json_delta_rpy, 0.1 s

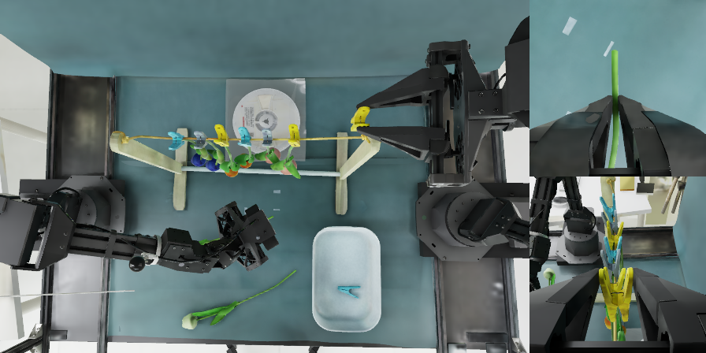R 118 -126 558, 2 96 -28, 100 -2 0, 21. L -20 26 89, 28 -44 -85, -86 -51 -2, 3. Camera 7 -20 975, 10 4 -99, 1 -100 -3

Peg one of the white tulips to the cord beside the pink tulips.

{"right": {"position": {"x": -0.2, "y": 0.0, "z": 6.7}, "rotation": {"roll": -1.4, "pitch": 0.0, "yaw": 0.4}, "grip": 0.29}, "left": {"position": {"x": 2.6, "y": -11.5, "z": 22.0}, "rotation": {"roll": -2.1, "pitch": -3.2, "yaw": 1.8}, "grip": 0.00}}
